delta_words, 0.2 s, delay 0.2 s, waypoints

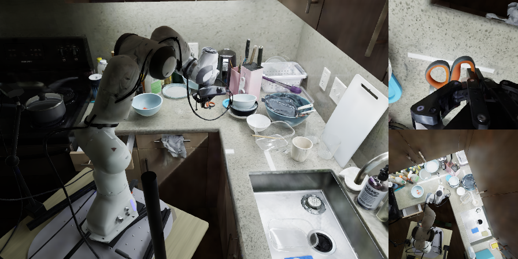R 46 805 1263, -7 98 19, -96 -2 -27, 6. Camera 919, 0 61 79, 100 0 0

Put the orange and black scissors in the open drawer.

R left 135 up 41 near 37 tipnear 6 cw 4 tipright 2 close 5
